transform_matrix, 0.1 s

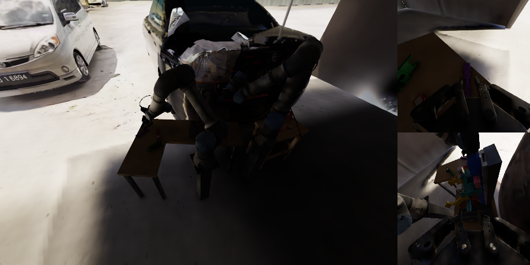R 365 12 740, -2 64 -76, 88 -36 -33, 42. L 538 616 561, -29 65 -70, 91 42 2, 35. Camera -509 482 1448, 66 -24 -71, -35 -94 0
right matrix: 0.483 0.876 -0.021 0.365 0.677 -0.357 0.644 0.012 0.556 -0.325 -0.765 0.740; gripper: 0.042
left matrix: -0.309 0.907 -0.287 0.538 0.632 0.421 0.650 0.616 0.711 0.020 -0.703 0.561; gripper: 0.035

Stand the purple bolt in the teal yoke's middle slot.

right matrix: 0.482 0.876 -0.022 0.365 0.677 -0.357 0.644 0.012 0.556 -0.326 -0.765 0.740
left matrix: -0.313 0.902 -0.297 0.523 0.636 0.431 0.640 0.650 0.705 0.011 -0.709 0.522; gripper: 0.034
